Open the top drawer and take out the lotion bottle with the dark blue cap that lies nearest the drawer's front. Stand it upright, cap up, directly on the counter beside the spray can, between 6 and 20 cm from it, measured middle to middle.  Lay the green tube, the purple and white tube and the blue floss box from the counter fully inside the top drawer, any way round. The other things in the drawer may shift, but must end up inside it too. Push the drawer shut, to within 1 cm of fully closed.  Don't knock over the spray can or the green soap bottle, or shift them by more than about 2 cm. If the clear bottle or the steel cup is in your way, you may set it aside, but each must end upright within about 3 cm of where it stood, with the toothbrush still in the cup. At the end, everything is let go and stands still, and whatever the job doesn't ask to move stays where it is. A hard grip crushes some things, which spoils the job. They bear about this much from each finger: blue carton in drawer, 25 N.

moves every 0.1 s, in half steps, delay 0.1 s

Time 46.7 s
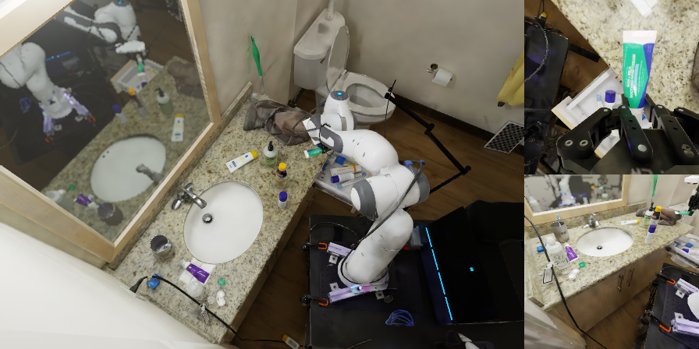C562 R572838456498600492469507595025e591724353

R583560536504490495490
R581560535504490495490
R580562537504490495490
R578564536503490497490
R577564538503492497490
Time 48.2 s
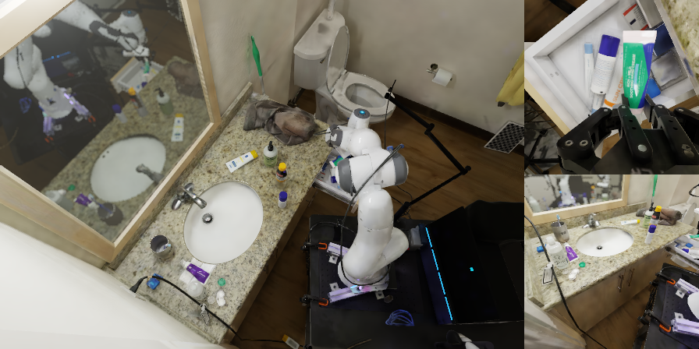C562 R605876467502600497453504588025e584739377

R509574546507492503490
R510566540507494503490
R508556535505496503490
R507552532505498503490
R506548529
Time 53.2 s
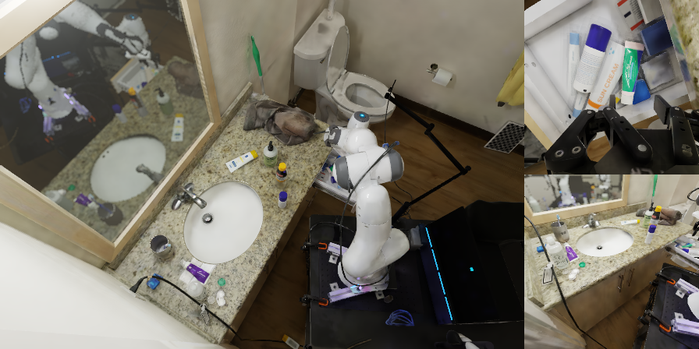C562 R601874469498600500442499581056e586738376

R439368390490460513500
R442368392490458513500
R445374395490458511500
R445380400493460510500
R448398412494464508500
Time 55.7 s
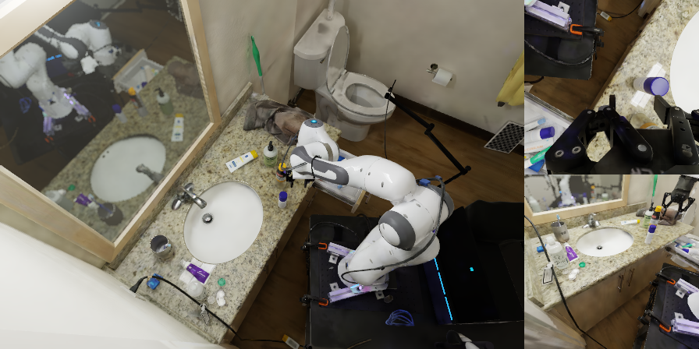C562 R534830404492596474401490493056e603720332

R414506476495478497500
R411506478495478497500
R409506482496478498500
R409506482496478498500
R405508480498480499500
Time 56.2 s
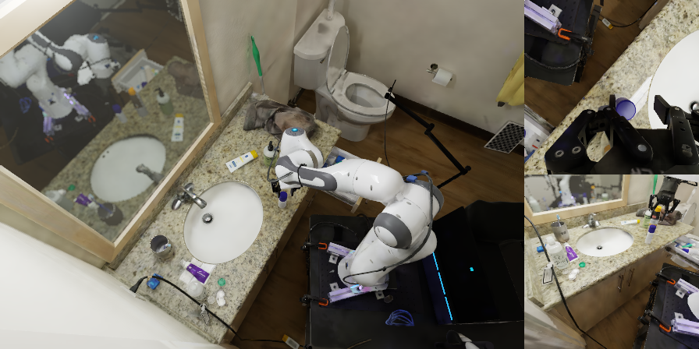C562 R519832394495595470403488478056e598720333

R404508480498480499500
R403510481499480502500
R400510482501480503500
R398512482501480503500
R397514479501482503500
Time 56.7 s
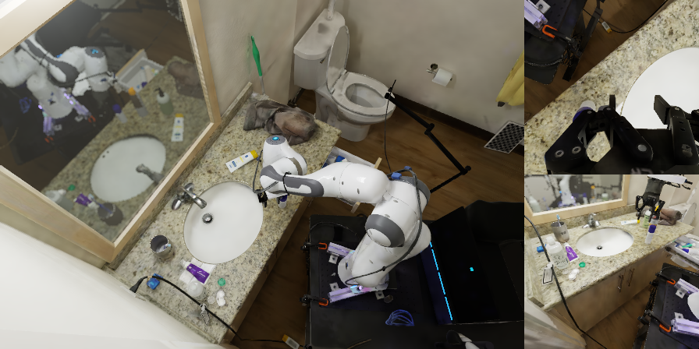C562 R505833385498595469408486464056e591721335

R396516478502482505500
R394516477502482505500
R396516476502482505500
R395516475502482505500
R393516475502482505500
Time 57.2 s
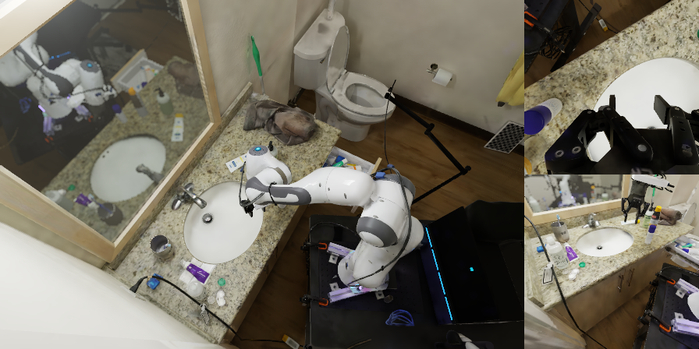C562 R490835375498595470414483452056e584722337

R394518473502482505500
R392518472504482506500
R391520469503482508500
R391520469503482508500
R392520467501484507500
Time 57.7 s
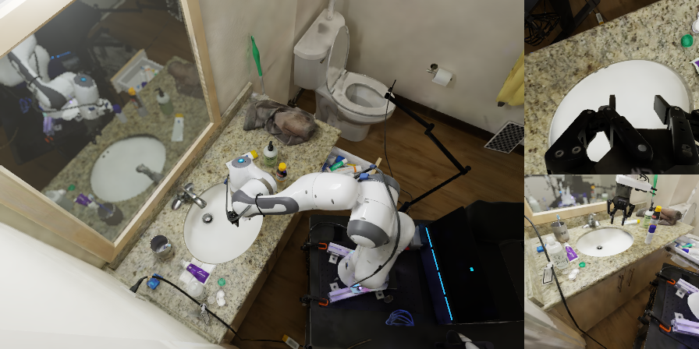C562 R475837366497596472422480441056e576724337

R390522467501484507500
R390522467503484508500
R388522466502484510500
R389524464502484510500
R389524464502484510500
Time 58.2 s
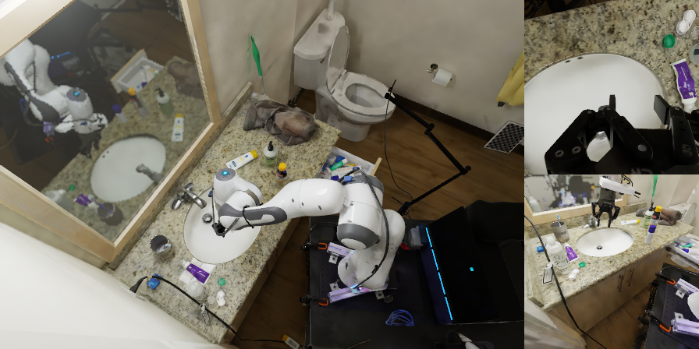C562 R460839356494596473431477432056e567727337

R390524462503484508500
R388524461503484508500
R390526462503484508500
R390528462503482508500
R391528465505482509500
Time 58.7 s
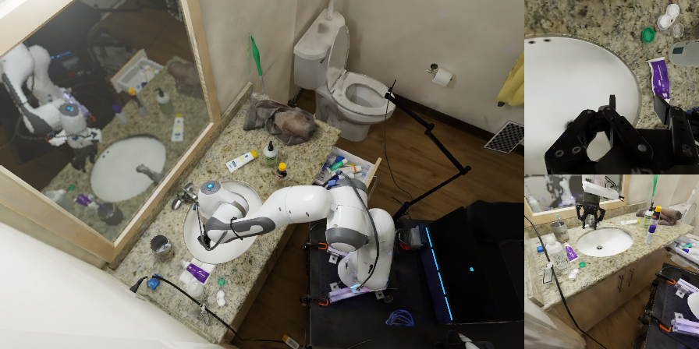C562 R445841345491596474440474424056e559732337

R414526482504488506500
R418526486504490506500
R425524490505490504500
R428522489505490504500
R439520494505494504500
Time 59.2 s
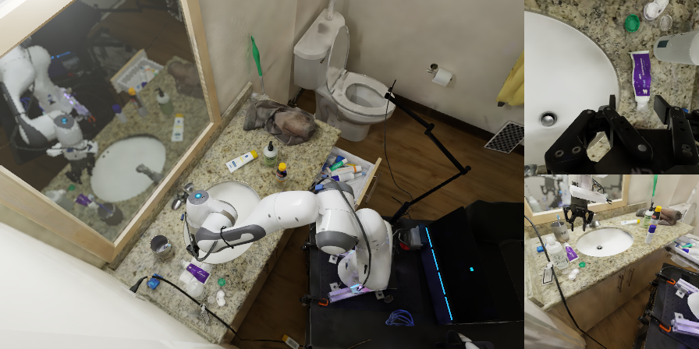C562 R434843338489596474448472419056e552736336

R443522495503494503500
R448522498504496502500
R451520501504496502500
R453520502
R455520501504496502500
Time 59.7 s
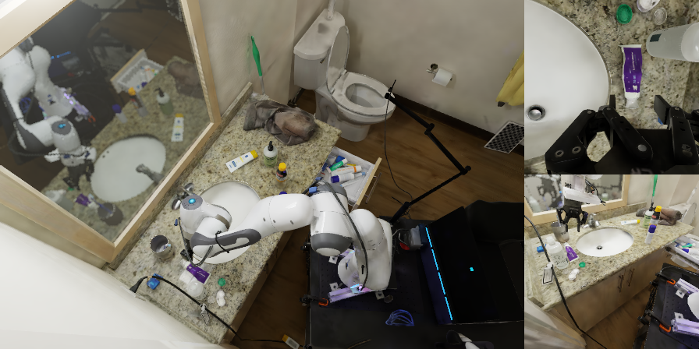C562 R429843335488596475452472417056e548739336

R457520502
R457520502504496502500
R459520503
R464520507
R469520510
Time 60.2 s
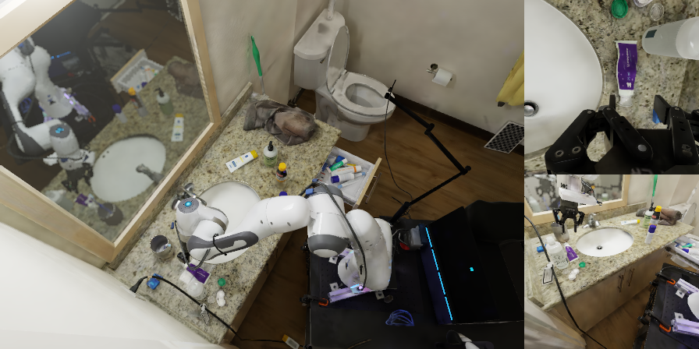C562 R425844333487596475454472416056e546740336

R474520512
R476518513
R476518513
R476518513
R479516512
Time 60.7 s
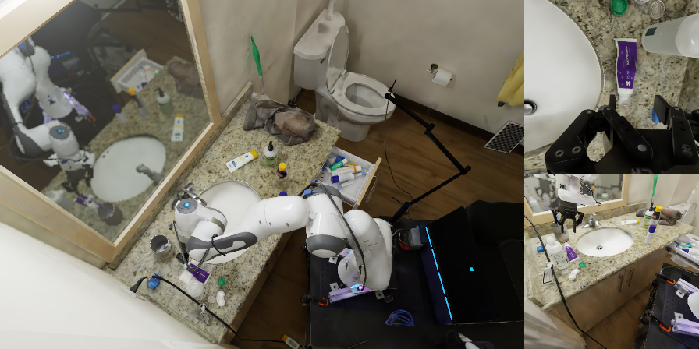C562 R424845333487596476455472415056e545742336

R482512509
R490504507
R496498505
R502494501
R505494498
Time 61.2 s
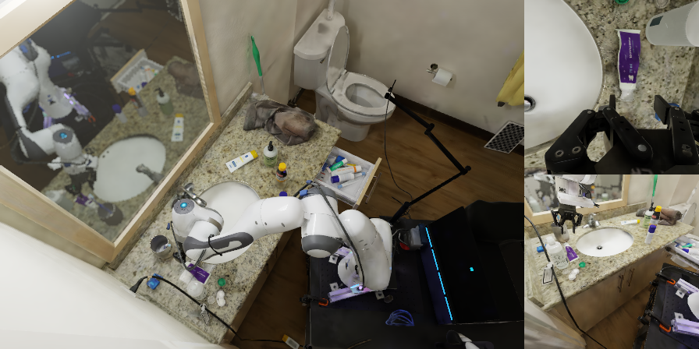C562 R421847335487596476454473415056e542744336

R508496497
R510496498
R510498498
R509498500
R509498500
R509498500
R509498500
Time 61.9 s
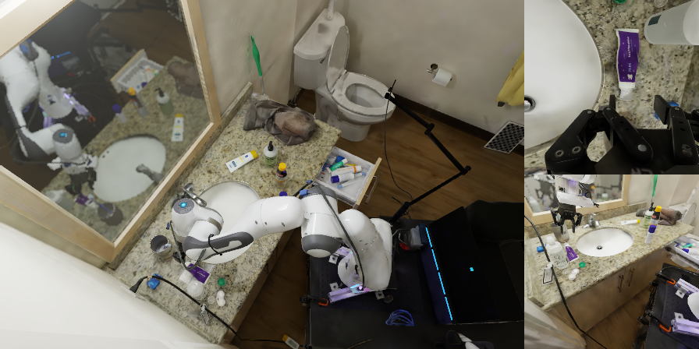C562 R421847335487596476454472416056e542744337

R507496499
R507496499
R507496499
R504498500
R504500500
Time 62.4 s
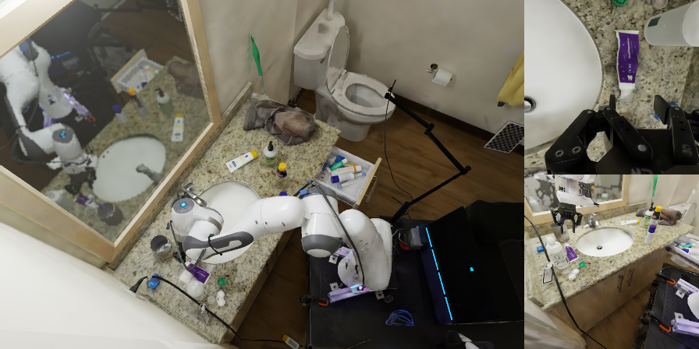C562 R422846335487596476454473416056e543744337

R504502500
hold
hold
hold
hold
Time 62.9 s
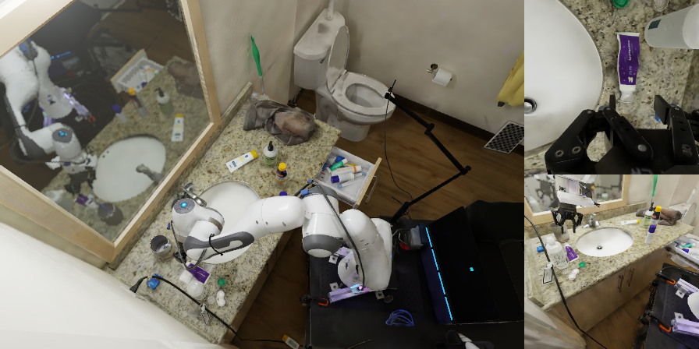C562 R423846334488596476454473416056e543743336

hold
R493520497504504511500
R486540491509508518500
R481566484511512523500
R480584477512512521500
R479592475512512521500
R474588479508508515500
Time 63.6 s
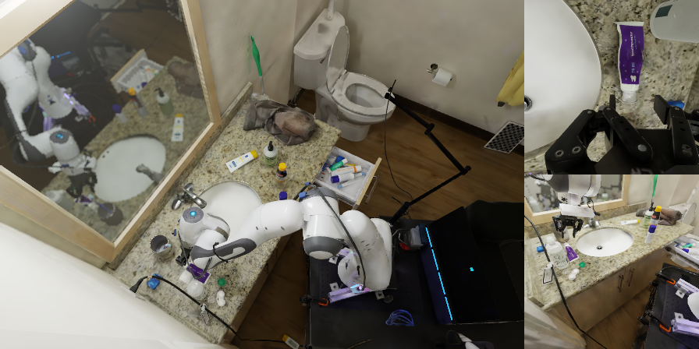C562 R420856332476595482452472417056e542744335

R468582488507506510500
R467570496505504504500
R465558499
R464542501
R463528503
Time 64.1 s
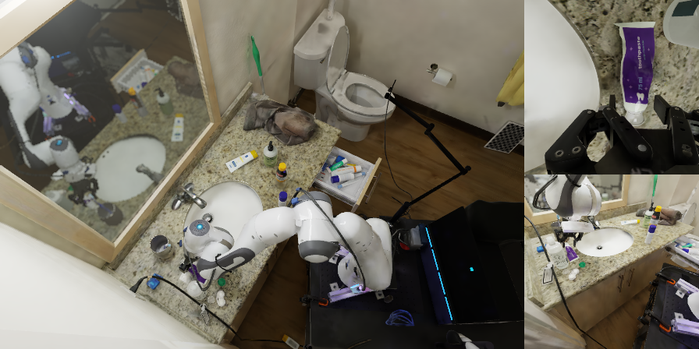C562 R420867330473595484451472417056e539747333

R463518503
R466512502
R468512503
R468512503
R471514502503502503460
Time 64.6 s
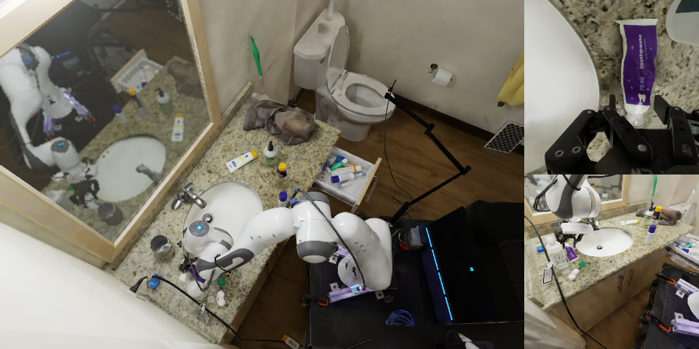C562 R419868330473595484451472417056e538749333

R473514501503500503460
R480512500501500503460
R487506500501500503460
R495502502500500500467
R501500503500500500472
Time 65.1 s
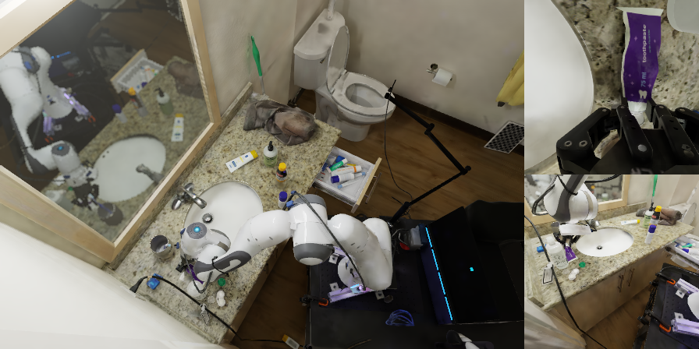C562 R415870330471595485452472417027e536751333

R505500503500500500472
R506500501500500500473
R506500501
R506500501
R506500501
R506500501
R510478502
R515458505
R524412509
R534370512
R544348509
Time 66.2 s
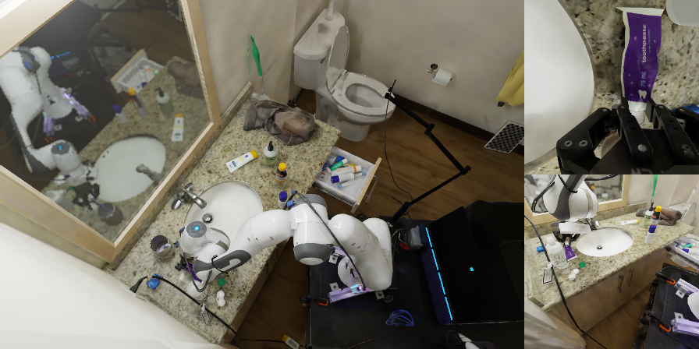C562 R414864332469594486452472417027e538749332

R551342508
R549384503498500495490
R544432500499500493490
R538472500499500493490
R529494498499498493490
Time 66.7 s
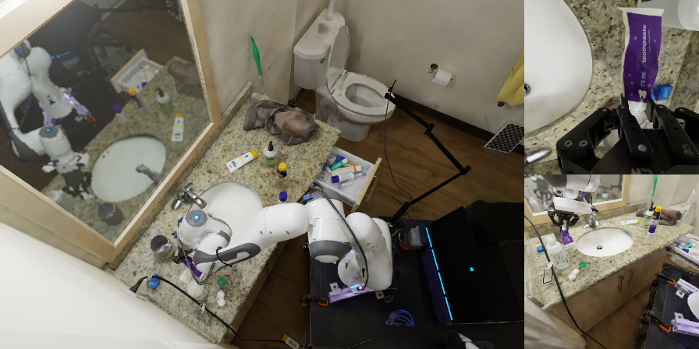C562 R417844333469594486452471417027e546740332

R525498498498498495490
R521492498
R516488499
R512484499
R508486497
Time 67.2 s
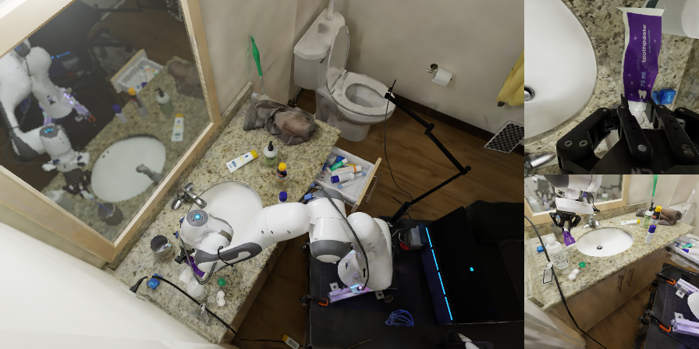C562 R420845333471595485451472417027e547739332

R504492495
R502498496
hold
R498504499
R497504501
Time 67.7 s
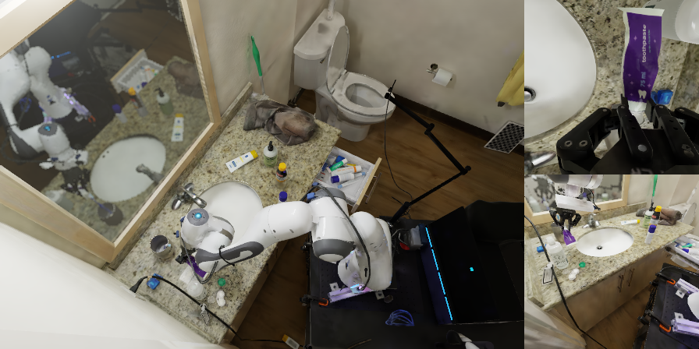C562 R421844332471595485451472417027e549738332

R495502502
R495502502
R495502502
R496502500
R494502499
R494502499
R512498512500496500490
R528494524499492497490
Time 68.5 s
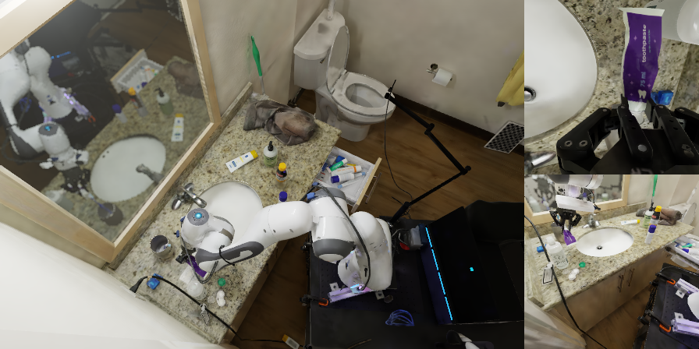C562 R421844333472595485452472417027e549737333

R551488541497488497490
R574480550496484494490
R587472551494482493490
R594468548494482493490
R597468543494482495490
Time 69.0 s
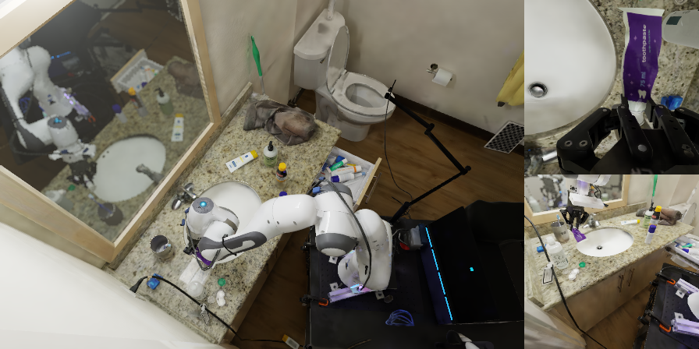C562 R430843343476595482460474412027e554735336

R598470541494482495490
R599472539494484495490
R596472540495484497490
R594472539495484497490
R595472542495484497490
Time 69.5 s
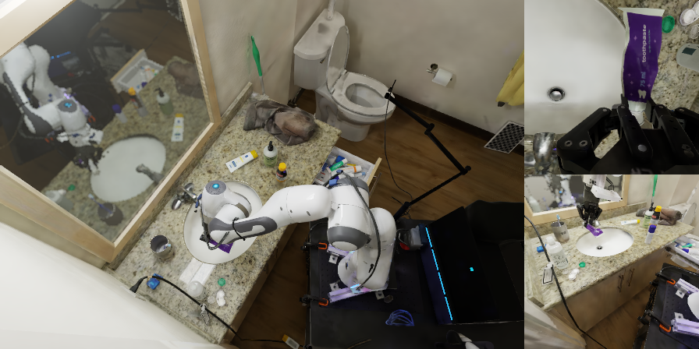C562 R446839354481596478469473409027e563729338

R595472542495486497490
R593472543495486497490
R593472543494486499490
R593472543494488499490
R591474542493488501490
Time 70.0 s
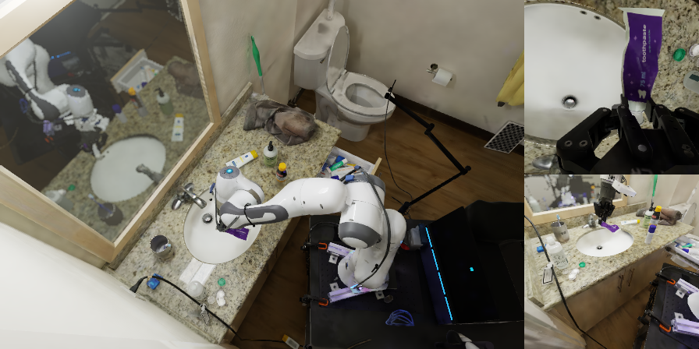C562 R461837364487596475478473406026e572725338

R589474541495490502490
R590474539495490502490
R588474539495490502490
R589472537495490502490
R590474539497490503490
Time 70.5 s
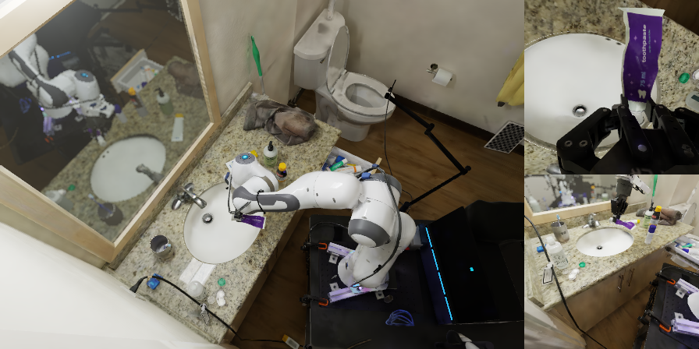C562 R477834373490596473485471405026e580723337

R589474541497492503490
R591476542498492504490
R593476543498492504490
R592478540498492504490
R592478540498494504490
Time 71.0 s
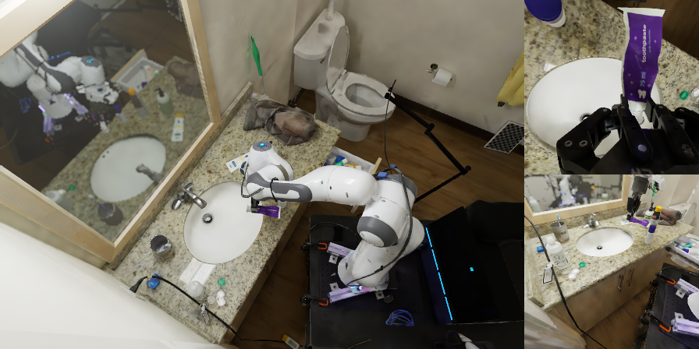C562 R493832382490595470491469405026e588721336

R592478540500494504490
R592478540500496504490
R592480540499496506490
R592482538499496506490
R590484539501496507490
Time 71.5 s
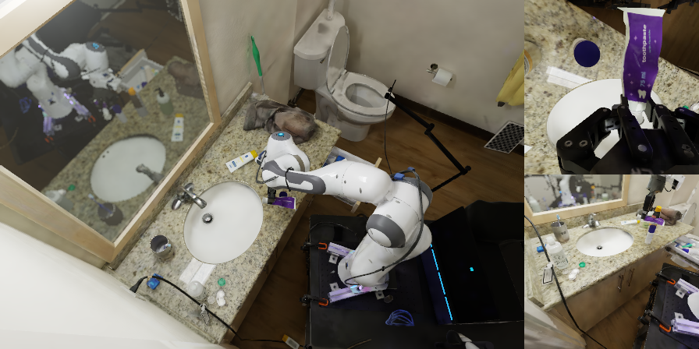C562 R510831391490595469495469405026e595720334

R590488539501496507490
R588490539501496507490
R588490539502496505490
R588494539502494505490
R587498540502494505490
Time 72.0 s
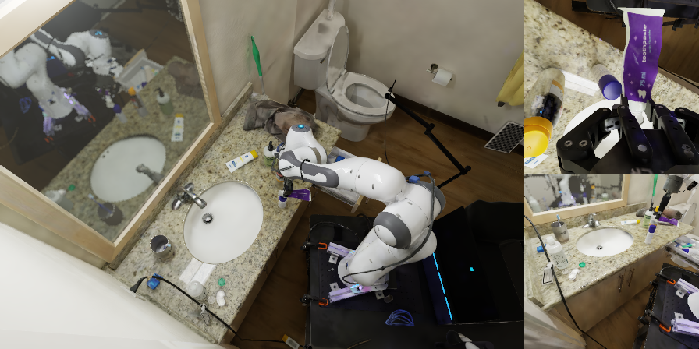C562 R526831400489595470498469405026e601720333

R585500540504494506490
R584504541504492506490
R584508543505492504490
R582510542505492504490
R579516543507492503490
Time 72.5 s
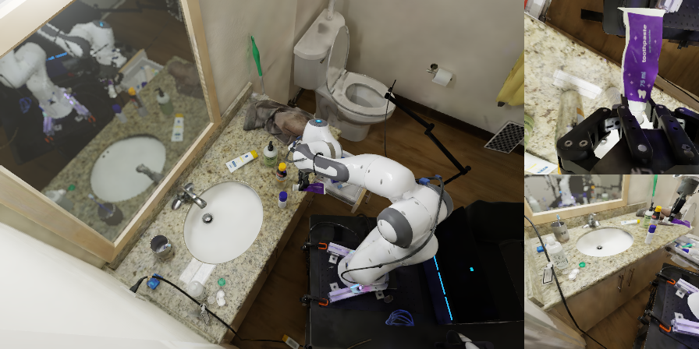C562 R543834408489595471504471404026e604720333

R577520547509492504490
R574526550509492504490
R572532553511490505490
R573540556512490503490
R572544558513490501490
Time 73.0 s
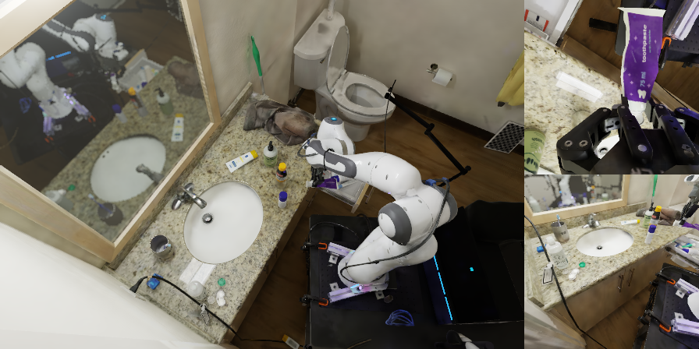C562 R558839414489596473511474404026e605720334

R570552559513488500490
R570556559513488500490
R567558560513488500490
R567560560514488498490
R569562561514488498490
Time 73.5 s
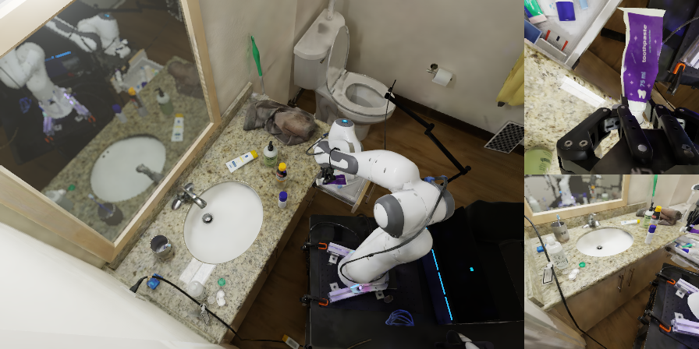C562 R571849422491597478519480404026e603721339

R568562558514488498490
R568564558514486498490
R567564560516486499490
R567564560516488499490
R565566559516490499490
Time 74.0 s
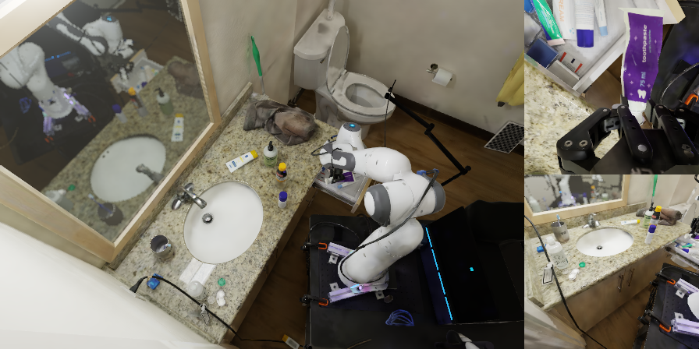C562 R583860429494599484529486405026e598722347

R565566559516490499490
R565566559514488498490
R563572558514490498490
R561576559514490498490
R558576560512490497490
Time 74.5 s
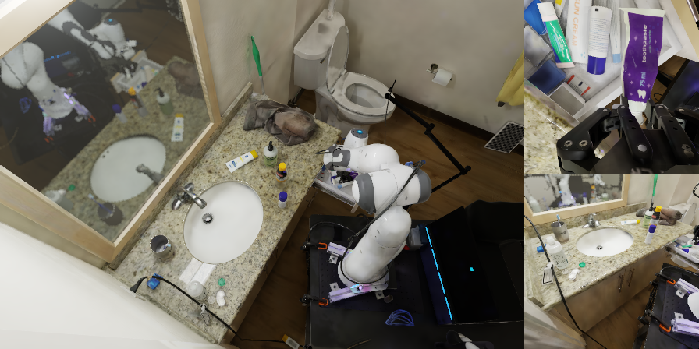C562 R594873435495599490536493407026e592726357

R540554552511494496490
R523550546508496497490
R509548542508500497490
R502546538507500499490
R503540537507502499490
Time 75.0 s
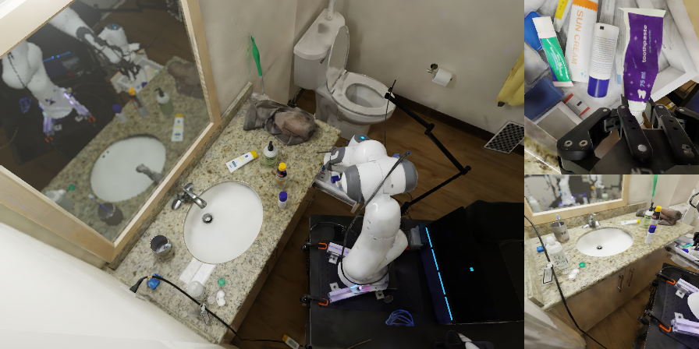C562 R599884437496600492539494408026e587731366

R506536536505502498490
R506528534507502499490
R506524534507502499490
R504522529
R503522528
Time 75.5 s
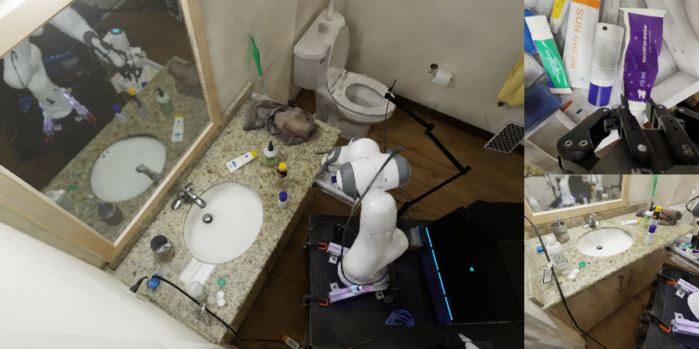C562 R599890438497600493539495408026e585735371

R501522527
R502522525
R502516525
R502510525
R502504525
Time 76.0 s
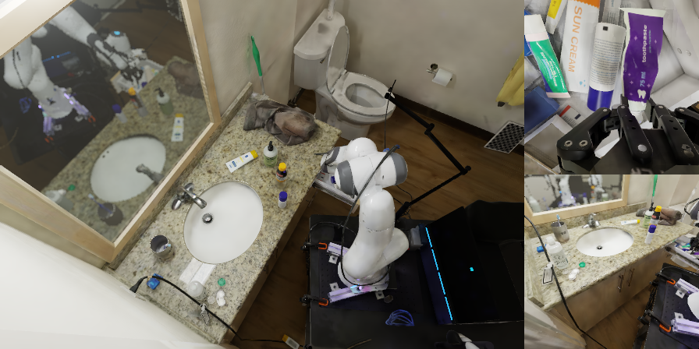C562 R599893438497600493539494408026e584736374

R502500525
R502500523
R503500517
R504500511
R502500505
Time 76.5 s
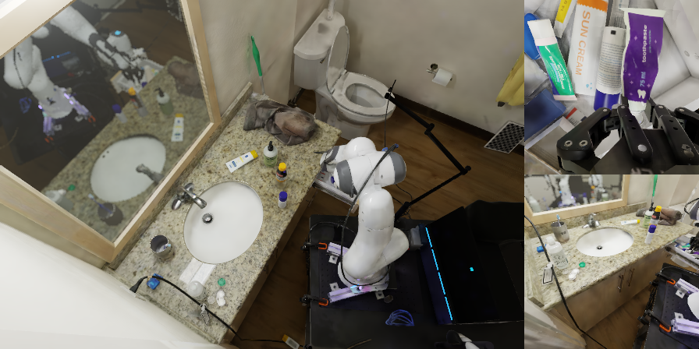C562 R599893441497600495538496408026e583737375

hold
hold
hold
hold
R499498497500500500514
R499498497500500500513
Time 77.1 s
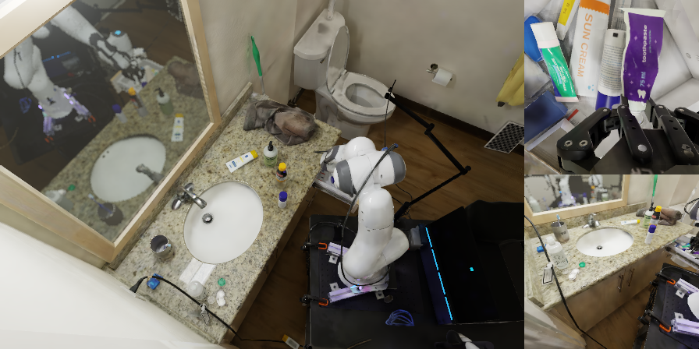C562 R600893442497600495538497408026e583738375

R499498497500500500513
R499498497500500500506
hold
hold
hold
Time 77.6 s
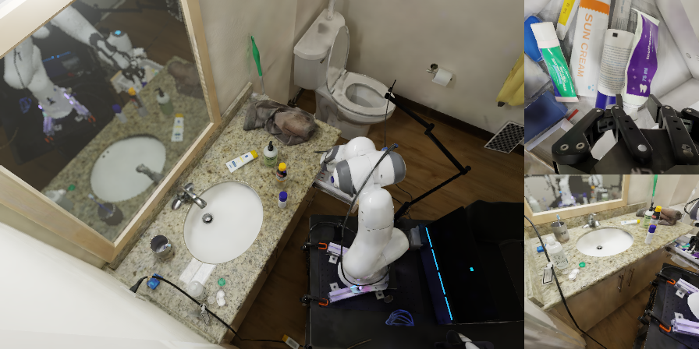C562 R600893442497600495538497408039e583737375

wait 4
R499476497
R499454497
R492412494499498502538
R481376484497498505538
R448358465496494514536
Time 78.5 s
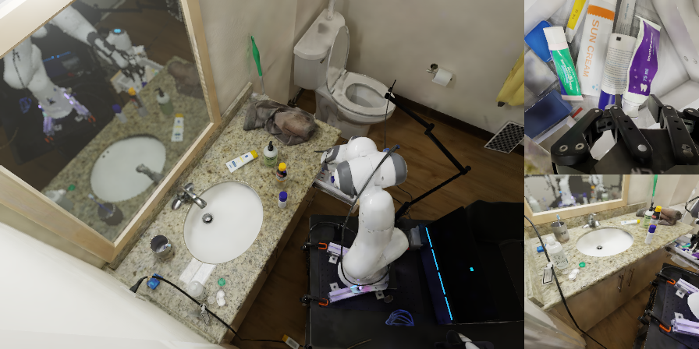C562 R600886444499600496540497409051e586734369

R421352446495490520526
R400356430495484524517
R426398437495490520507
R425404434495488520500
R426404432493486519500
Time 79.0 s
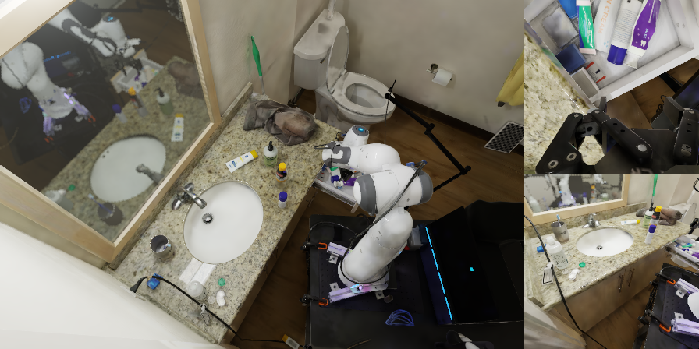C562 R585864438487599495549502413078e596724351

R413394431493484519500
R402382430494482522500
R396376430496480522500
R402384430496482522500
R412396433495484520500
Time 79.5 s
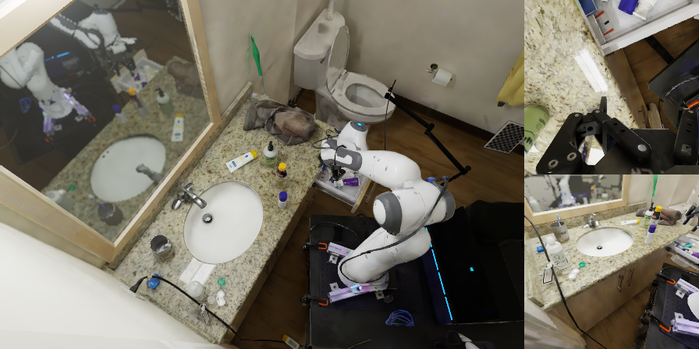C562 R566844429475596491559508420077e606720336

R424416436495486515500
R428428440494490513500
R429438443494490513500
R429444443494492513500
R428448442494492513500
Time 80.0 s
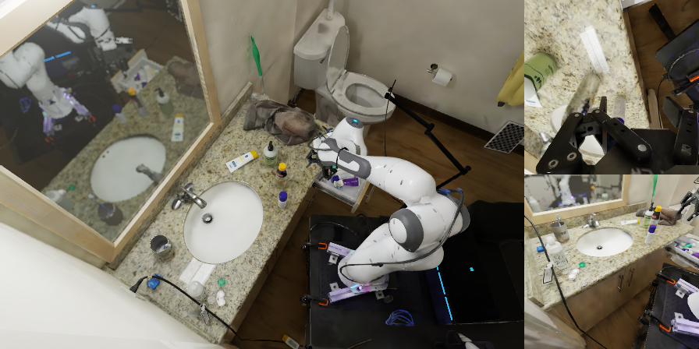C562 R552831421467594488566514426077e613721327

R428448442492492512500
R427452440492492512500
R424454441493494510500
R426454441493494510500
R424458441493494510500
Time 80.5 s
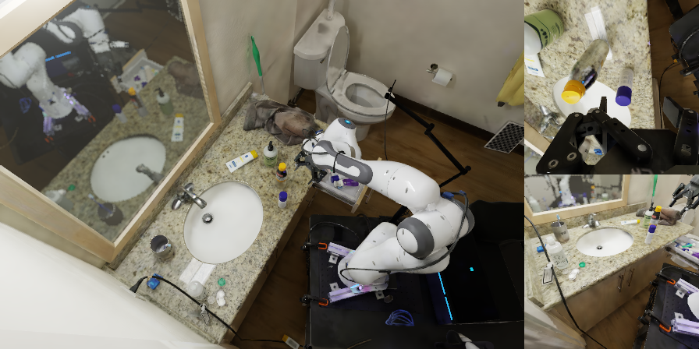C562 R537822412461591485570518431077e617721323

R425460439493494510500
R427464440492494507500
R425466439492494507500
R424468441493494506500
R423470442495496506500
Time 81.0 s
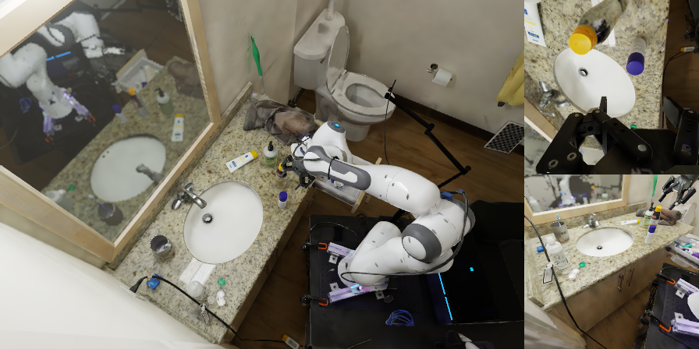C562 R522817402457588481573521435077e618722322

R421472446495496506500
R418472449497498507500
R416474452497498507500
R416478452497498505500
R414480453496498505500
